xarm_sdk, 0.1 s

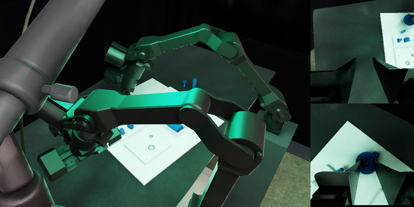R 488 12 52, 38 20 -90, 47 -88 0, 28. L 339 306 133, 47 -9 -88, -20 -98 0, 40. Camera -68 533 652, 46 -62 -63, -80 -60 0
right.set_servo_cartesian([487.8, 12.1, 51.9, 179.8, -25.2, 28.2])
right.set_gripper_position(278)
left.set_servo_cartesian([339.1, 305.8, 133.3, -179.7, -28.9, -11.4])
left.set_gripper_position(392)

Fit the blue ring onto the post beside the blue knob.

right.set_servo_cartesian([488.6, 12.5, 46.6, 179.9, -25.3, 28.2])
right.set_gripper_position(0)
left.set_servo_cartesian([339.0, 305.7, 133.3, -179.6, -28.8, -11.4])
left.set_gripper_position(390)
